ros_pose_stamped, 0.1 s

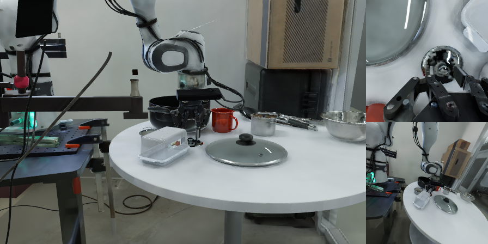R 501 -35 24, -1 0 -100, -100 -3 1, 38. Camera 341 -1095 346, 12 96 -25, 99 -13 0
pose: {position: {x: 0.5012, y: -0.0351, z: 0.0236}, orientation: {x: 0.717, y: -0.697, z: -0.004, w: 0.001}}
gripper: {position: 0.0379}

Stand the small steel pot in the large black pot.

pose: {position: {x: 0.5002, y: -0.0348, z: 0.0254}, orientation: {x: 0.717, y: -0.697, z: -0.004, w: 0.001}}
gripper: {position: 0.0373}
